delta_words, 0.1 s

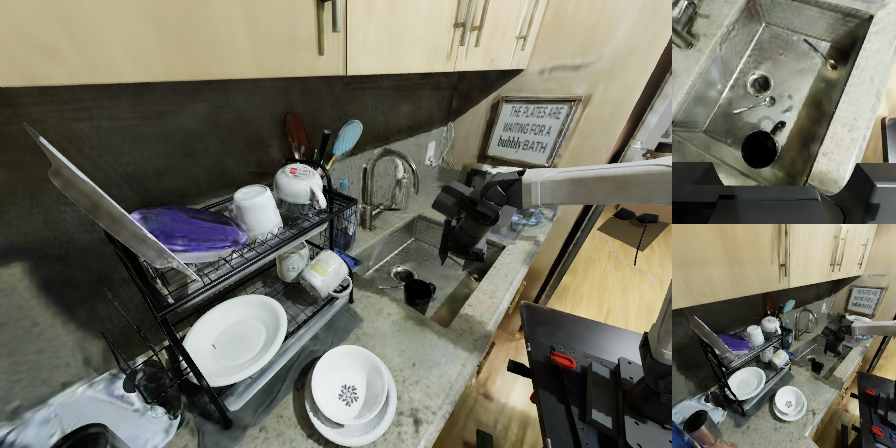R 294 431 501, 11 85 52, 93 9 -35, 48. Camera 730, -1 51 86, 100 2 0

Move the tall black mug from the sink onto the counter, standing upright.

R left 14 down 62 away 22 tipnear 6 cw 6 tipleft 3 open 2
